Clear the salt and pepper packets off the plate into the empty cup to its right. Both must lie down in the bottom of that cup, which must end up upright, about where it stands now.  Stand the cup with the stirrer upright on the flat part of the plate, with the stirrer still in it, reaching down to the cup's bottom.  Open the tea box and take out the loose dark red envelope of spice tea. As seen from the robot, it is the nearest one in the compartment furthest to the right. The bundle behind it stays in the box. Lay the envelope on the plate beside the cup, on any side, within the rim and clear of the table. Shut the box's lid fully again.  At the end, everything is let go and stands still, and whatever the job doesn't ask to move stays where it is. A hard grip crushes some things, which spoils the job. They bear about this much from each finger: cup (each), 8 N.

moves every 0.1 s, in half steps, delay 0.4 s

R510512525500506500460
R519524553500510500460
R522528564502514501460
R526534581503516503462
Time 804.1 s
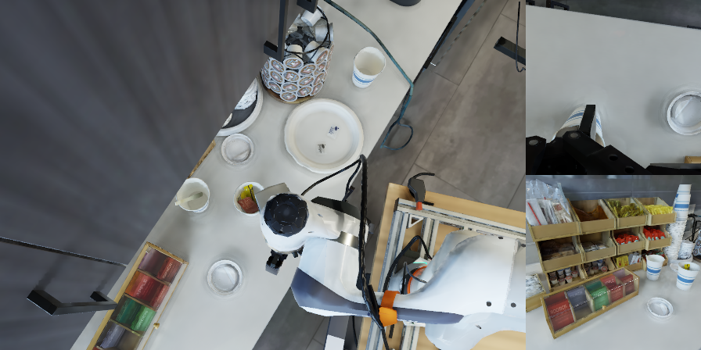C576 R511781280505600498458500409088e622693248

R529538586503516503472
R526534579504512501483
R527536584504512501493
R529536586506512502500
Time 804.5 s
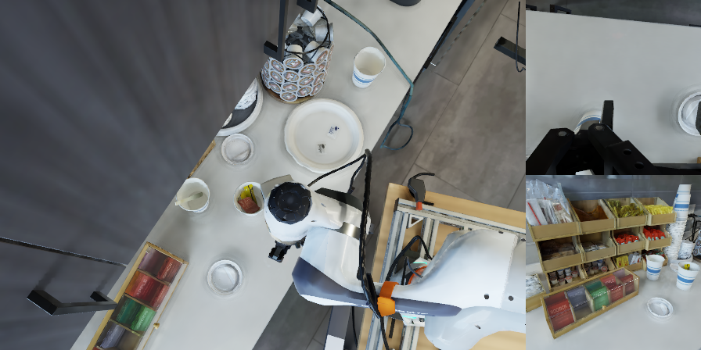C576 R514784286505600497452499412054e622693248

R526534581506512502500
R527536584506512502500
R529536586504512501500
R528534580504510501500
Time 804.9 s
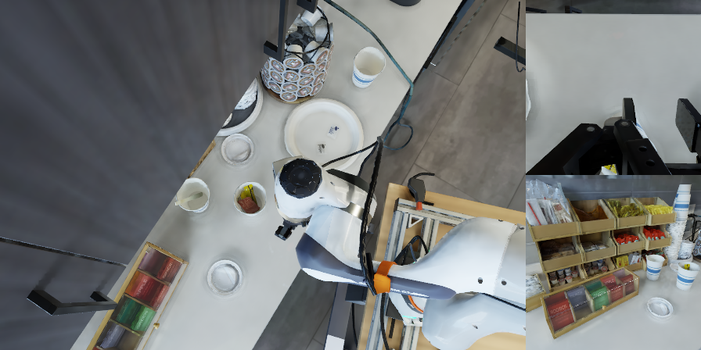C576 R518789297504600496445499416037e620692249

R529536584504512501500
R531538587506512502500
R528534580506512502500
R530536582504512501500
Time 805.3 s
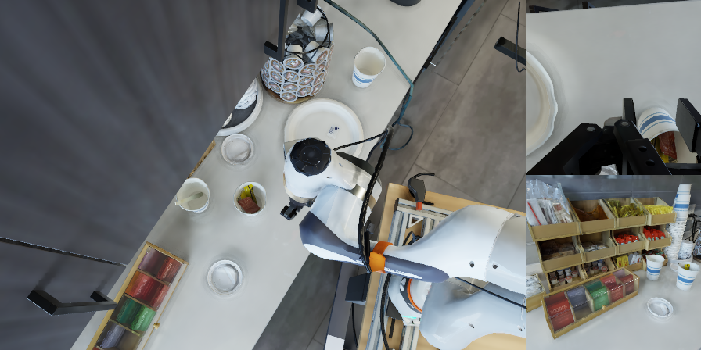C576 R522794308503600497439499421037e618692250

R531536587504512501500
R528534582504510499500
R529534586504512499500
R528534590504512499500
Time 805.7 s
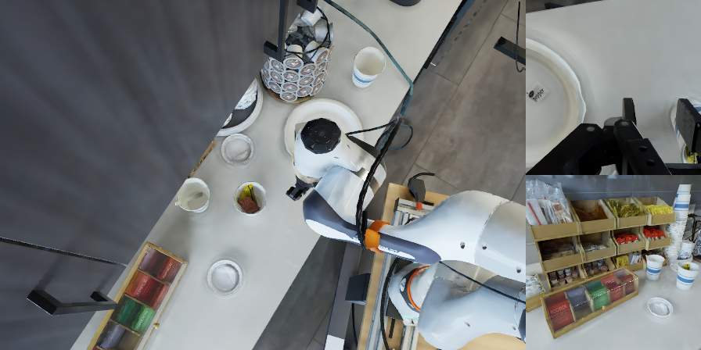C576 R526799318502600497432499426037e614691252

R524530587504512499500
R527530592504512499500
R529532595504512499500
R524530587504512499500
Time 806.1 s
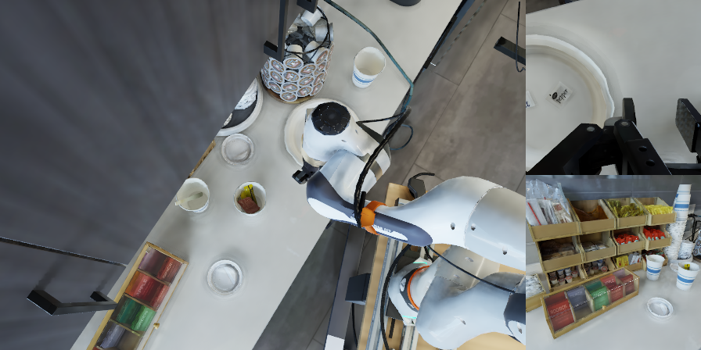C576 R530805329501600497427498432037e610690256

R526532590504512499500
R522532587502512499500
R521530584502512501500
R512522563502508501500
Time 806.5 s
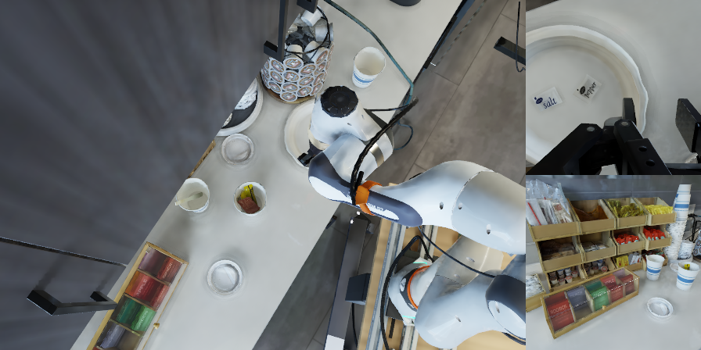C576 R534809339500600498422499437037e605690260

R508518554501506502500
R506514547501506502500
R505512545501506504500
R505510543499506504500
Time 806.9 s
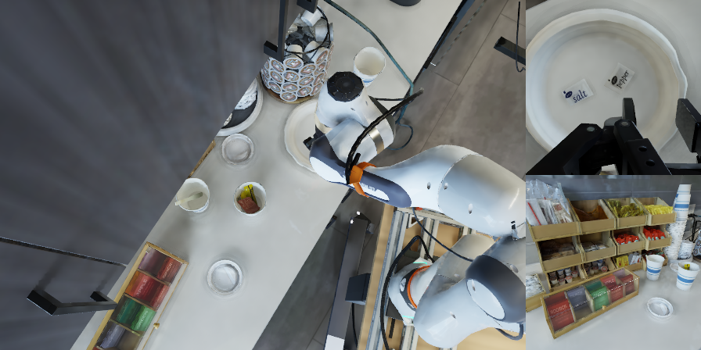C576 R539814350502600500418501443037e599690265

R504510538
R503508536
R503508534501502502500
R504506532
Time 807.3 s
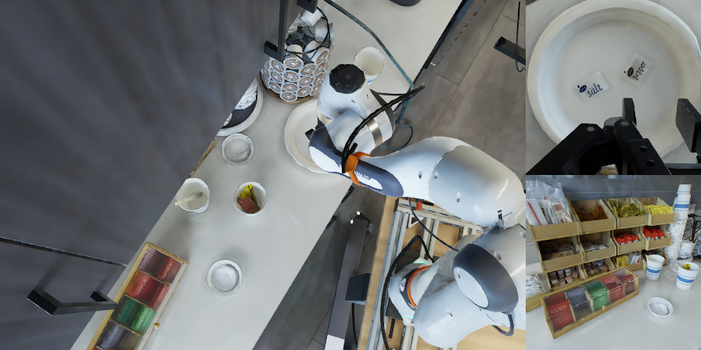C576 R540816355501600500416501446037e595691268

R504506532501504502500
R502504525
R499502520
R497500518
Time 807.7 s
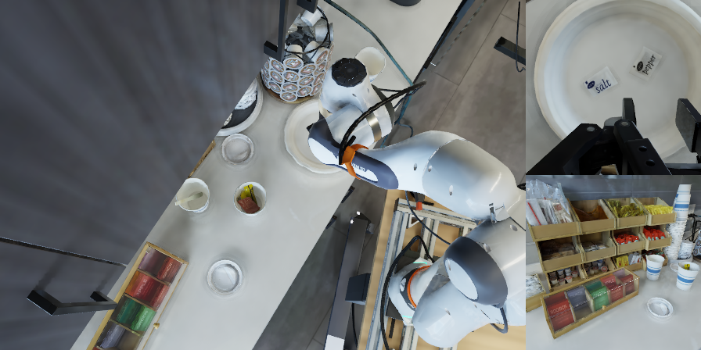C576 R541818358502600499415501447037e593692270

R496500515
R496498514
R499500512
R500500508
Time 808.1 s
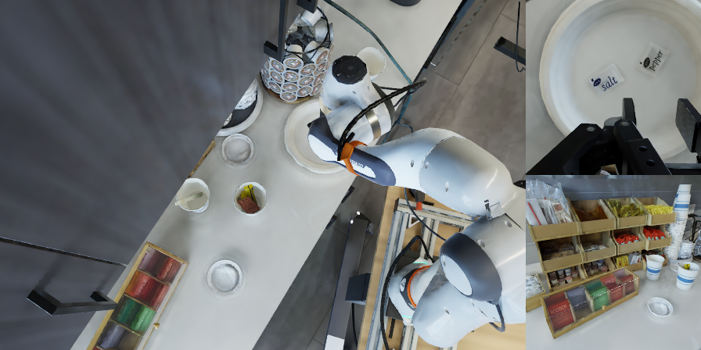C576 R542818360502600500414501449037e592692271

hold
hold
hold
hold
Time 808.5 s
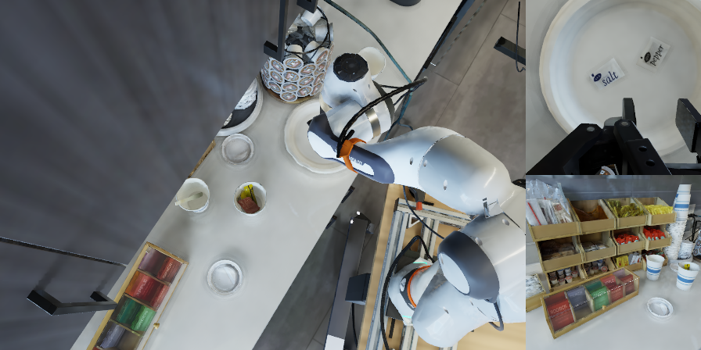C576 R542818361501600500414500449037e591692272

hold
R504510501500514500500
R507522504500530500500
R512532507500544500500
R515540506500552500500
R515542506501554498500
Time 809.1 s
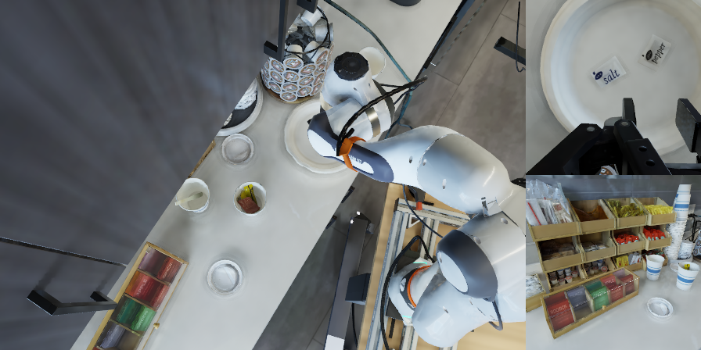C576 R542818362500600500414500449037e591692272

R517542505501556498500
R515542504501556498500
R516540502500556500500
R518540503500556500500
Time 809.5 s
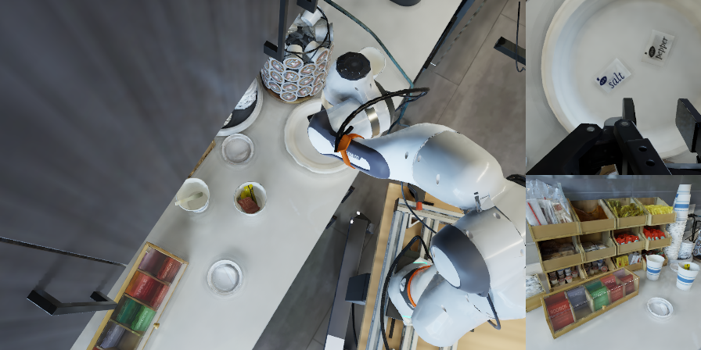C576 R543823364500600500405500469037e588693274

R518540503500556500500
R518540503500556500500
R518540503501556498500
R516546502501558498500
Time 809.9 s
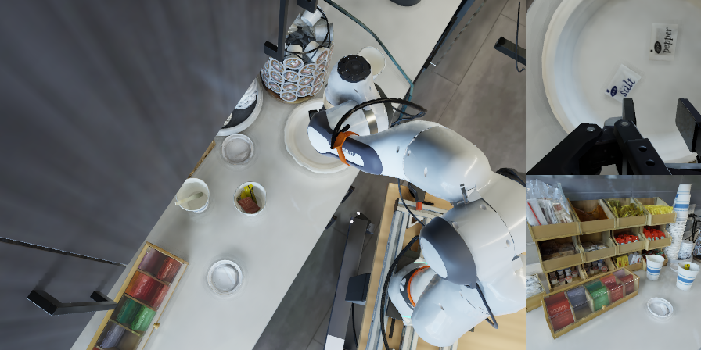C576 R545828365500600500400500492037e586695277

R516550502501556498500
R513540499500542500500
R509538496498528499500
R505534495498518499500
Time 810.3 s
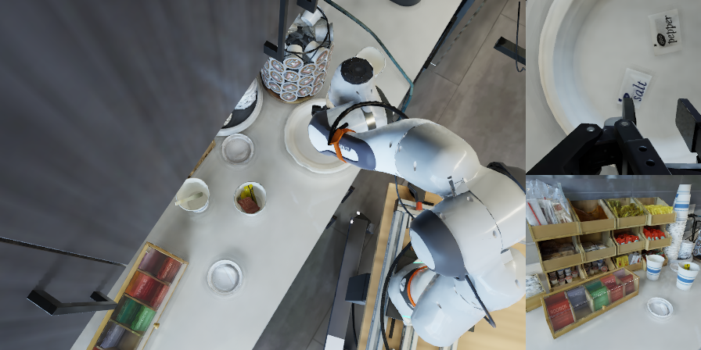C576 R547835367500600500402500522037e582697281

R503530495501514498500
R501526496501510498500
R499524496500510500500
R497522495500508500500
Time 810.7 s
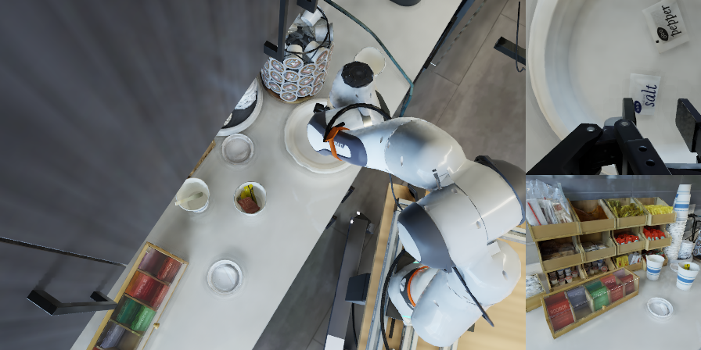C576 R548840367500600500407500536037e578698283

R495522495500508500500
R497520495500506500500
R495516495500506500500
R497510495
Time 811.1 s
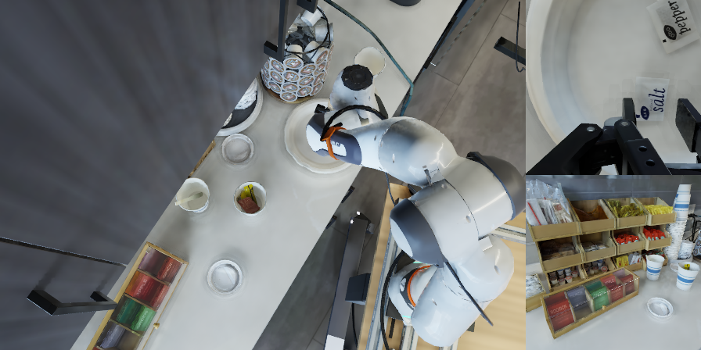C576 R549845368500600500408500540037e576700285

R495504495
R495502495
R495500495
R495500495
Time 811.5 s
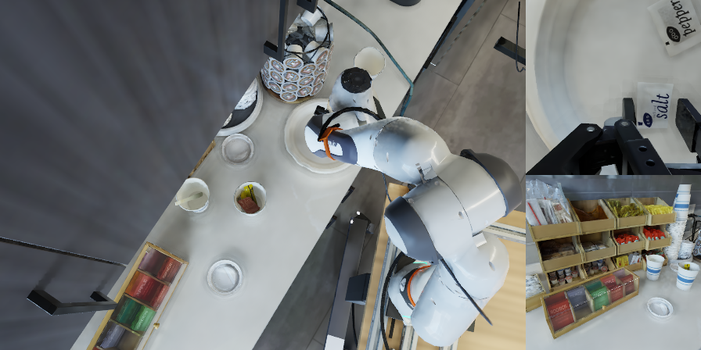C576 R549847368500600500409500541037e574701286

R495500495
R497498497
R499498498
R499498496
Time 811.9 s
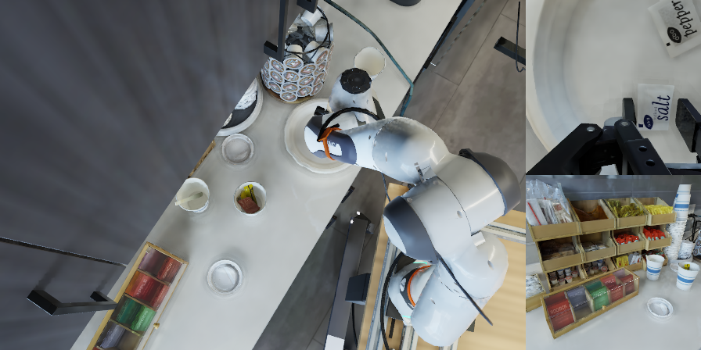C576 R549848367500600500409500542037e574701287

hold
hold
hold
hold
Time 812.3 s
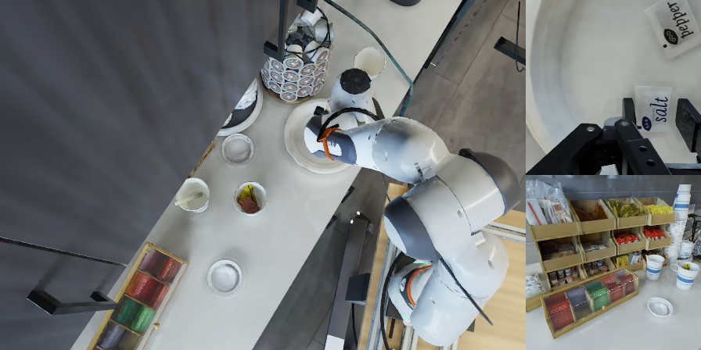C576 R549848367500600500410500543037e574701287

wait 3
R502498499498500499463
R502498499498500499463
R503500497498500499466
R503500497498500499476
R503500497498500499477
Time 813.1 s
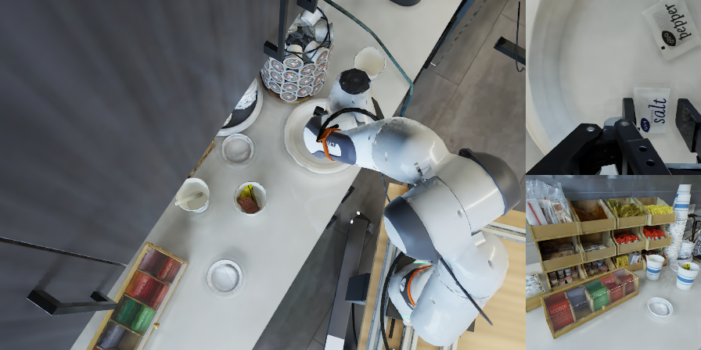C576 R549848367500600500410500543034e574701287

R503500497498500499477
R503500497
R503500497
hold
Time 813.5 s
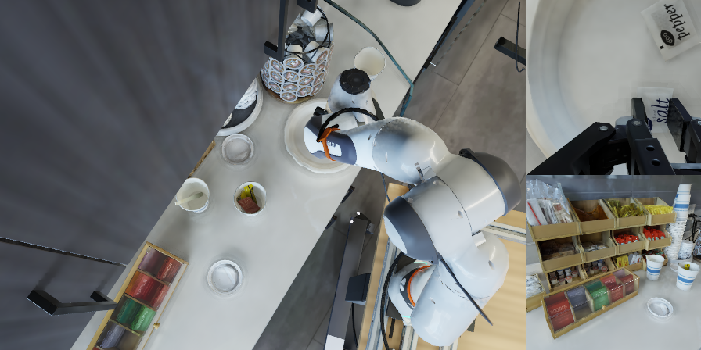C576 R549847367500600500410500543023e574701287

hold
R505460505500496500490
R507420512500494500490
R508384523502492501490
R509358529502492501490
R515358543503490503490
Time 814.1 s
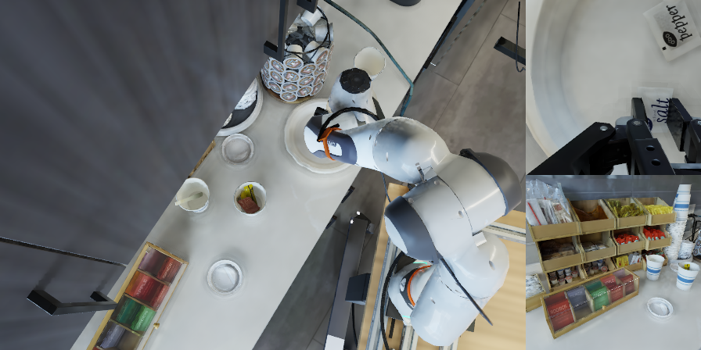C576 R549847367500600499410501543023e576700285

R520368555503488503490
R529400570502488501490
R534428582502484499490
R534454582502484499490
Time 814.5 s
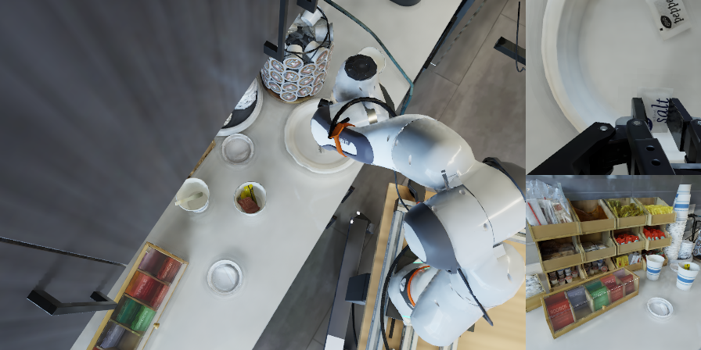C576 R551833369501600499408501539023e582697282

R536474588501482496490
R536488597501482496490
R530496597501484498490
R528504603500484500490
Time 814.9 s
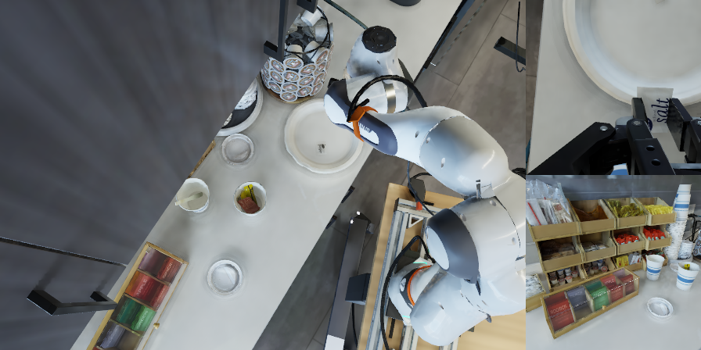C576 R556817377499600499407499536023e589694278

R526508604500484500490
R523510601500486500490
R510510579500488500490
R504510571500488500490
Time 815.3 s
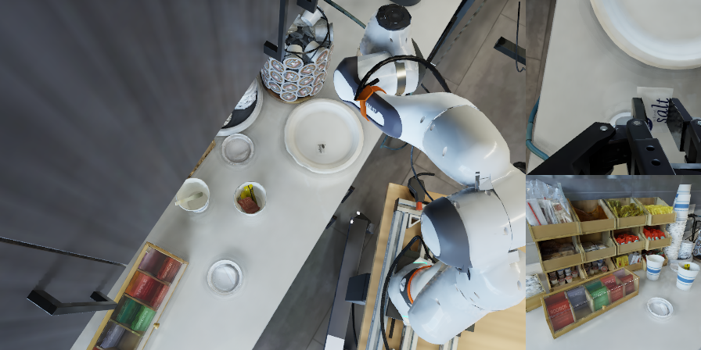C576 R564813389500600500404500529023e587696283

R499508564502488501490
R498506562501490502490
R499506558501490502490
R497506551501492502490
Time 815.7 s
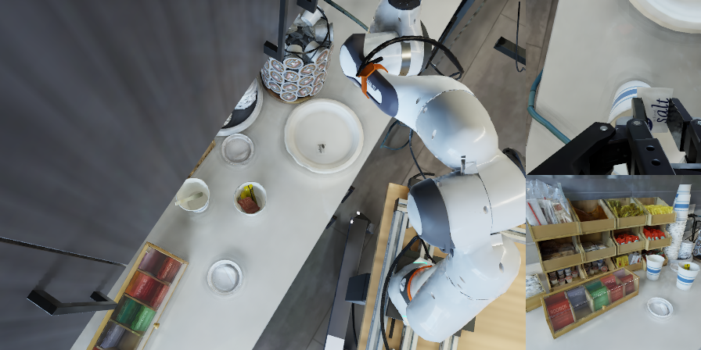C576 R570813398501600499403501525023e584700289

R493508548501492502490
R491508543501492502490
R489508543501492502490
R489508543501492504490
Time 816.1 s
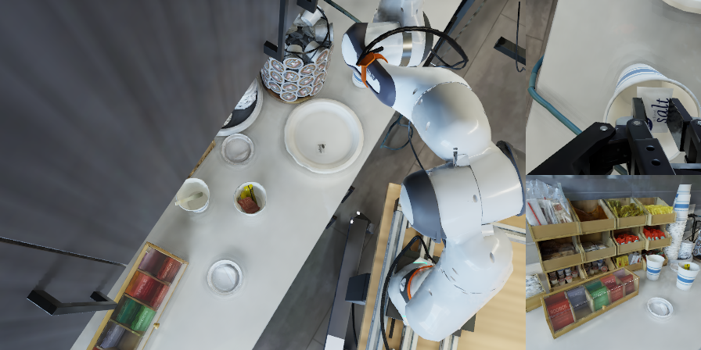C576 R572813403501600499403502522023e582702293

R488508538501492504490
R485508533501494504490
R482508528501494502490
R477506525501494502490
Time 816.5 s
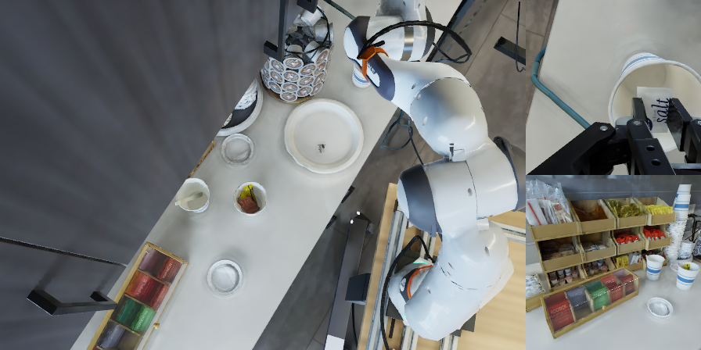C576 R574813406502600499402502521023e582703295

R477506523501494502490
R477506523501494502490
R482508520
R490506514
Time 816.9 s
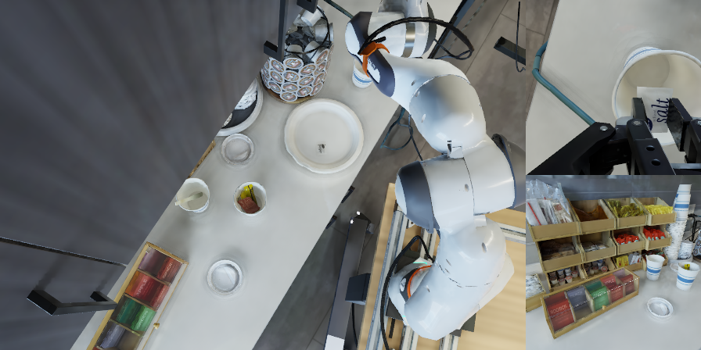C576 R575813408502600499402502521023e581704297

R496504507
hold
hold
R501496498
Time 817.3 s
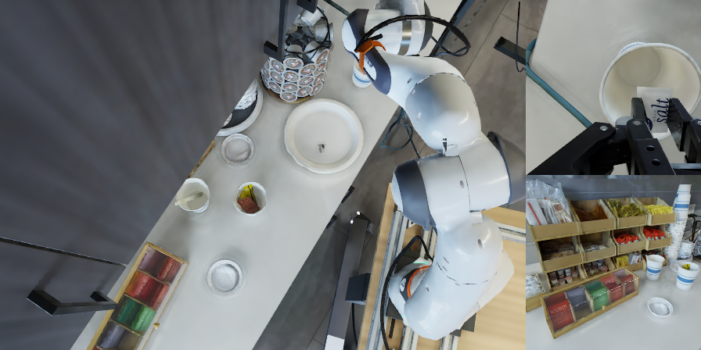C576 R572814410501600499402501519023e580705298

R501496496
R501498496
R501498496
R501498496
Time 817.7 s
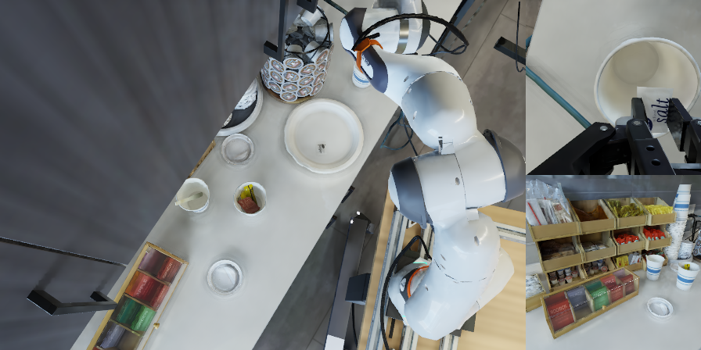C576 R572815411501600499402501518023e579706299

R501498496
R501498496
R501498496
R503520490
R502538486
R502540486
R500546494
R498546501
R494548507
R494546509
R495540509
R495536509506498500490
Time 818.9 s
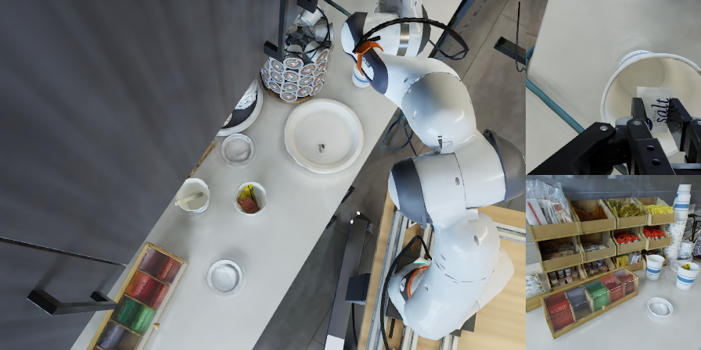C576 R573819408500600497402501519023e579707299

R497530510506498502490
R497528510
R497528512
R497528512
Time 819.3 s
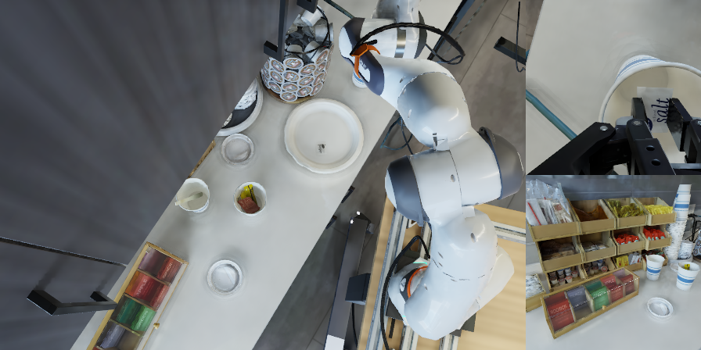C576 R573824408501600497402501519023e578708300

R497526512
R499522512
R499518510
R499514510
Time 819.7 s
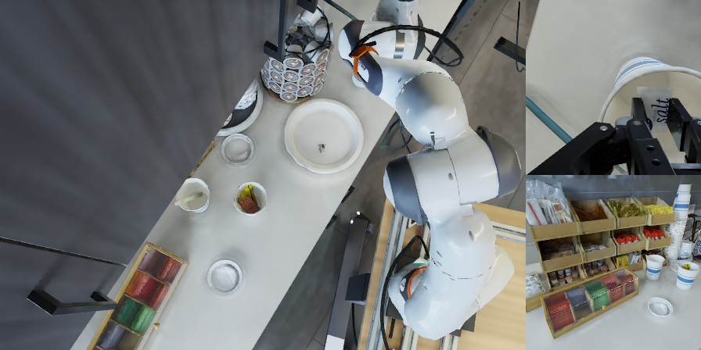C576 R572826408500600498402500518023e577709301

R499514510504500499514
R499514510504500499507
R500512508504500499507
R500510506
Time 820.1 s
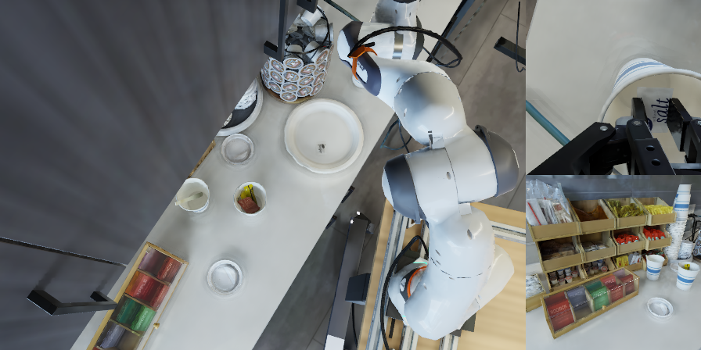C576 R572827408500600498402500518023e577709301

R499504502
hold
hold
hold
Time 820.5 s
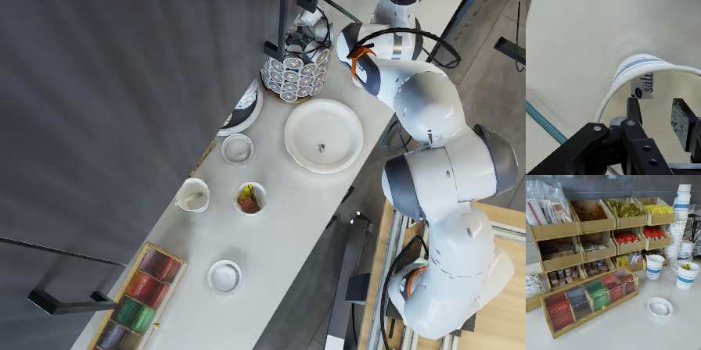C576 R572828409500600499402500518030e577709302

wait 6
R500458500
R500420500
R493392481500498500507
R484380460496494499507
R472410433496492499505
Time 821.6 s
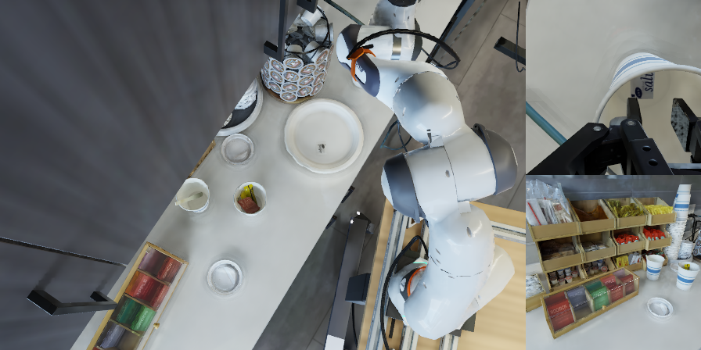C576 R572829409500600500402500518030e578709301

R462448411495490497500
R465482408495490497500
R467504400495490497500
R466512402497488495500
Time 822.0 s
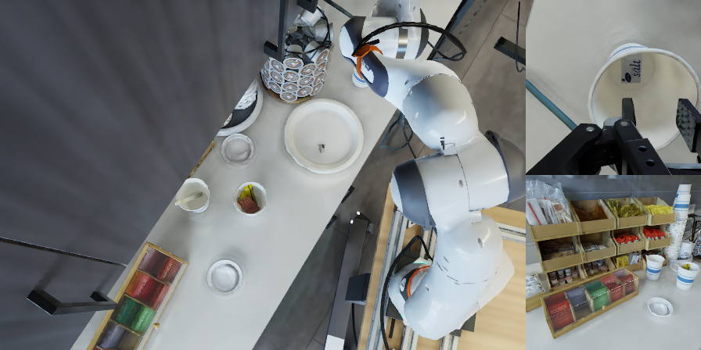C576 R569813408498600502401498515038e581704296

R471512414499490496500
R467514413501490498500
R464516412501490498500
R468516419501492498500
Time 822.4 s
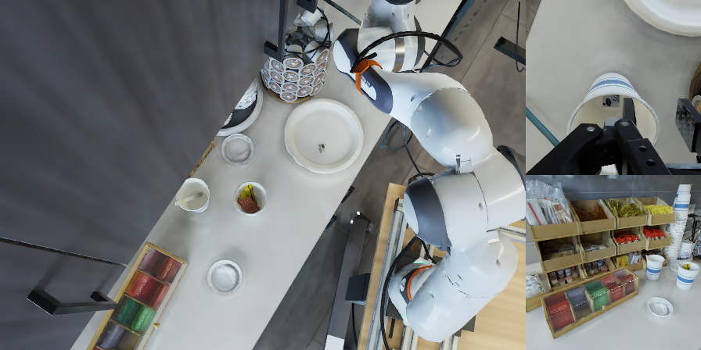C576 R563812398499600500400499509037e583699289

R466522418500492500500
R466528418502492501500
R470528426502494499500
R470534426502494499500
